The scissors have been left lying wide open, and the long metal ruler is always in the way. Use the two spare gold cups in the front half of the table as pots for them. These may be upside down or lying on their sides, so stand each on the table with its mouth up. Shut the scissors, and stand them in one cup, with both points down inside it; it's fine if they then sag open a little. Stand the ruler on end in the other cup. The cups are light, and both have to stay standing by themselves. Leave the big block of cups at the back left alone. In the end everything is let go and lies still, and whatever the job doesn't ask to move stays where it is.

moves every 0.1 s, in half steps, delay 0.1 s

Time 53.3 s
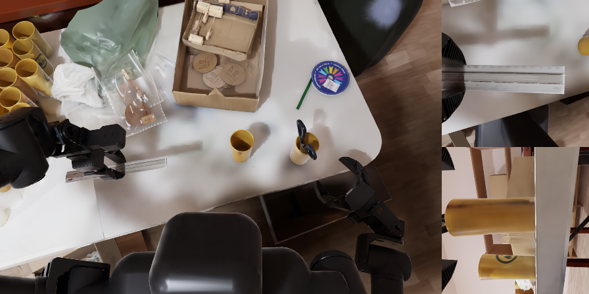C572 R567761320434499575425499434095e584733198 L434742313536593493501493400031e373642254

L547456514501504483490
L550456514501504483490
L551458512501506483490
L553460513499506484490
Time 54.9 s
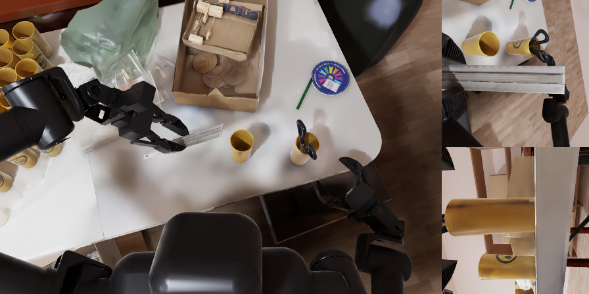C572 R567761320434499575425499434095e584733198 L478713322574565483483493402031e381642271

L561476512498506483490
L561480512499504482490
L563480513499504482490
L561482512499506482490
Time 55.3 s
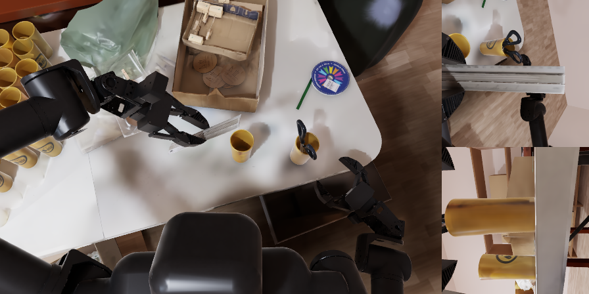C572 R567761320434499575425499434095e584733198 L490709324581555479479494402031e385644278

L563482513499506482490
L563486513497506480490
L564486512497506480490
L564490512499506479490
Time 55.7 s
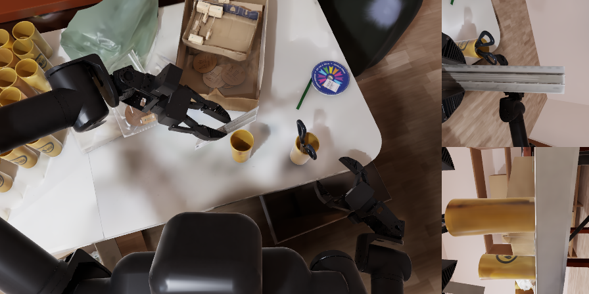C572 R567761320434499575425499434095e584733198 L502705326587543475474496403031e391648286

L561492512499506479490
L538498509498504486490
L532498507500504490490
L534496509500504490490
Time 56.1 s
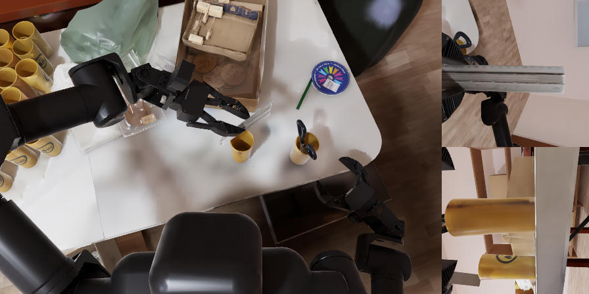C572 R567761320434499575425499434095e584733198 L512704328590533472471498404031e397653294

L535500504499504492490
L526500505499502492490
L518498503499502494490
L515500504
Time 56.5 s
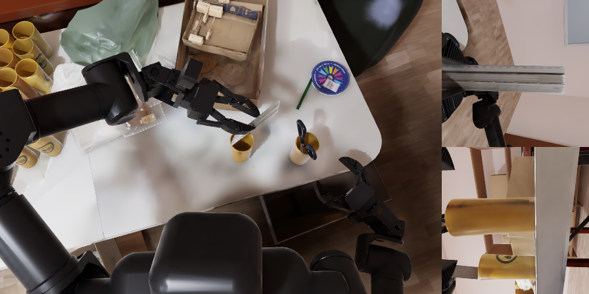C572 R567761320434499575425499434095e584733198 L518704329591527469468499405031e400657297

L516498502
L516498502501500496490
L513498503
L510502503
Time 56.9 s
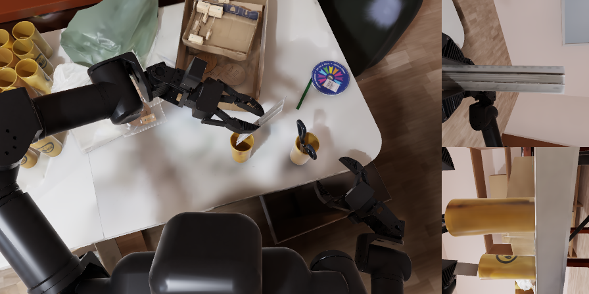C572 R567761320434499575425499434095e584733198 L520704330592526469468499405031e402658299

L513498503
L513498503
L509498502
L504498501
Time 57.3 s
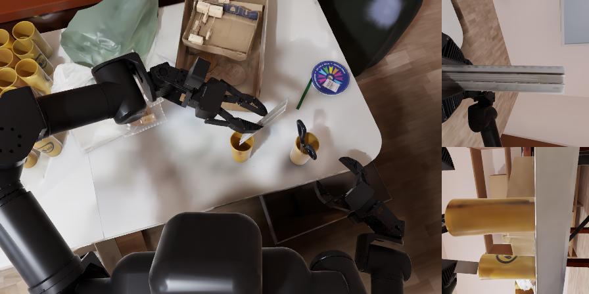C572 R567761320434499575425499434095e584733198 L522705330592526469468500405031e403658300

L503498502
L502498501
L503496500
L503496500
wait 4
L499514502
L498528503
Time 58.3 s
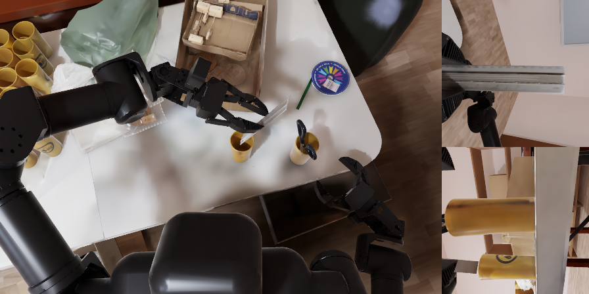C572 R567761320434499575425499434095e584733198 L522705330592525469468500405031e404659300

L494548505
L491558505
L490564503
L490564503
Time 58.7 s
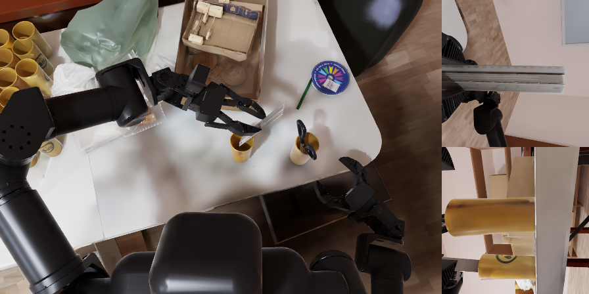C572 R567761320434499575425499434095e584733198 L521713331592525469468501405031e405664302

L492564504
L492564504
L492564501
L492560501
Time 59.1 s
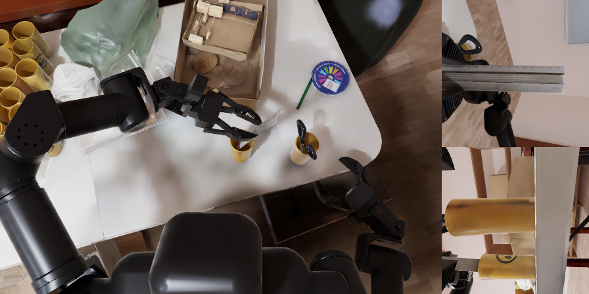C572 R567761320434499575425499434095e584733198 L520723331592525469468501405031e406670303

L493540502
L496534502
L496532502
L494534498
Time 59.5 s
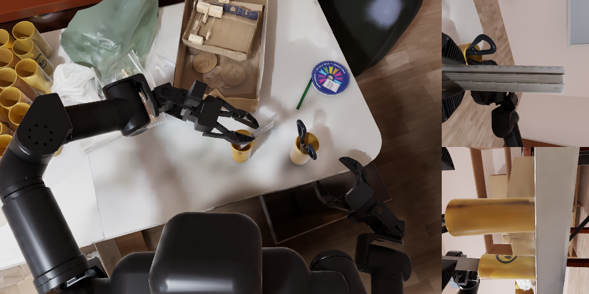C572 R567761320434499575425499434095e584733198 L519732332592525469468501405031e407676304

L494528501
L497520500
L496518499
L496516499
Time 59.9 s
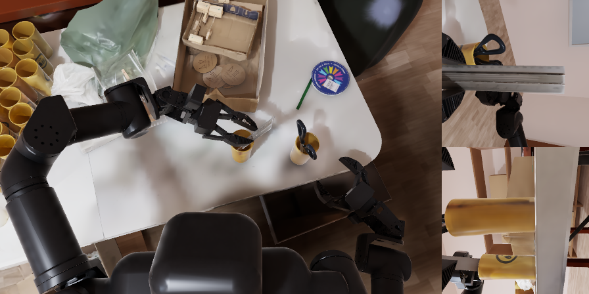C572 R567761320434499575425499434095e584733198 L519736332592525470469500405031e407679305

L496518499
L497516498
L497516498
L497516498
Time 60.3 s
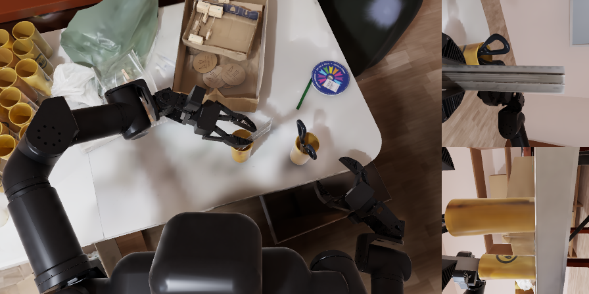C572 R567761320434499575425499434095e584733198 L519738332592525470469500405031e408680305

L497512498
L497508498
L498506499
L498506499
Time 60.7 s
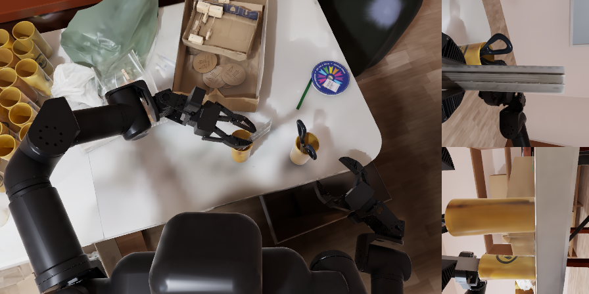C572 R567761320434499575425499434095e584733198 L518740332592525470469500405031e408681305

L498504499
hold
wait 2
L500500500500500500529
L500500500500500500529
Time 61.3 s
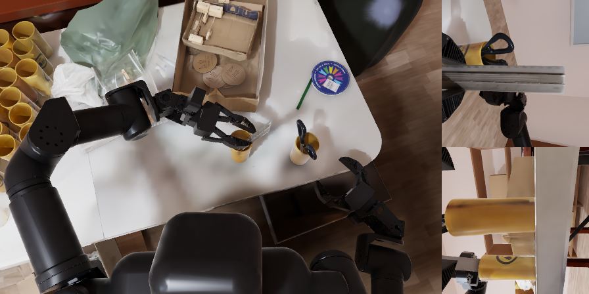C572 R567761320434499575425499434095e584733198 L518740332592525469468500405032e408681305

L500500500500500500527
L501500498500500500512
L489496504
L477492507
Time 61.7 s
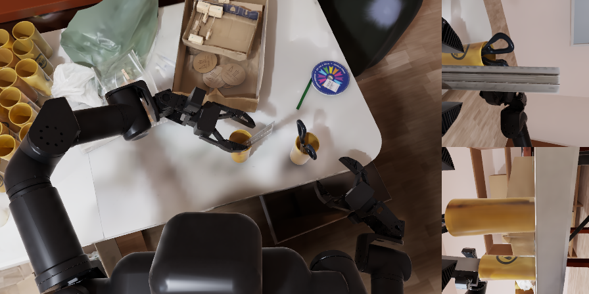C572 R567761320434499575425499434095e584733198 L518740332592525469468500405059e408681305

L461486515
L453482519
L451478520
L454476520
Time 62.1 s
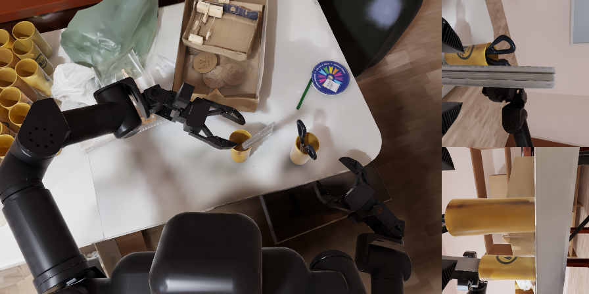C572 R567761320434499575425499434095e584733198 L510738334591525469468500405059e404680303

L471482515
L472480514
L463472515
L462464516
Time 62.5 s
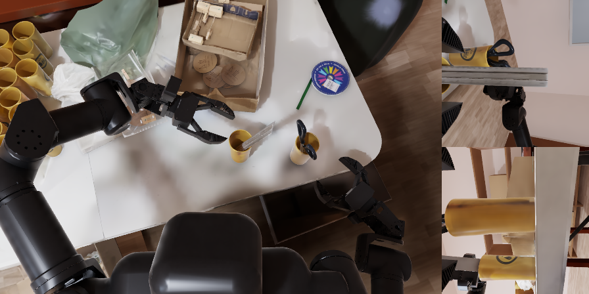C572 R567761320434499575425499434095e584733198 L504734337592525469468500405059e400678301

L470466512
L485480506
L495492504
hold
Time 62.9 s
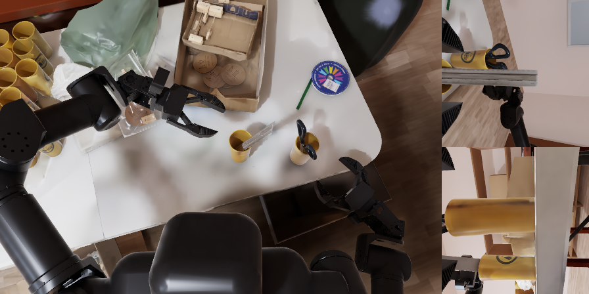C572 R567761320434499575425499434095e584733198 L499729339592525469468500405059e397675299

hold
hold
hold
hold
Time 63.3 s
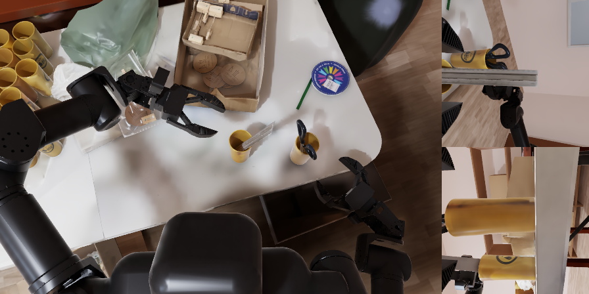C572 R567761320434499575425499434095e584733198 L499729339592525469468500405059e397675299

hold
hold
hold
hold
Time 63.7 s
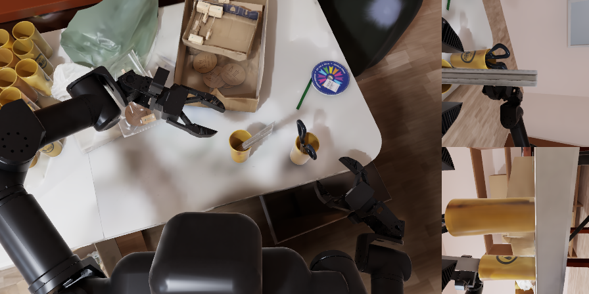C572 R567761320434499575425499434095e584733198 L499729339592525469468500405059e397675299

hold
hold
hold
